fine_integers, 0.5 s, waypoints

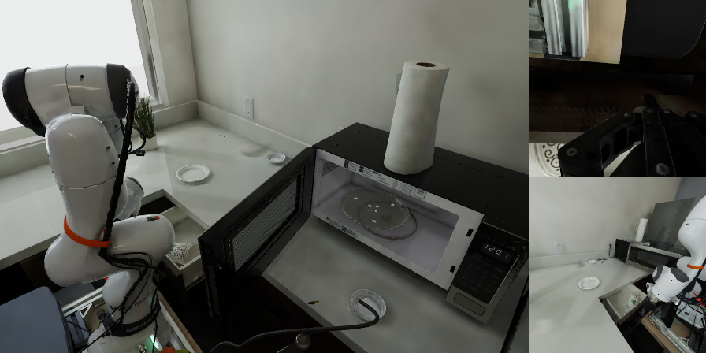R 110 324 -50, 21 2 -98, -10 100 0, 0. Camera -76 -587 751, 56 64 -53, 75 -66 0
10956,32438,-5015,-1403,29221,156,0

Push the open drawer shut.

18099,33211,-7919,-913,27571,131,27
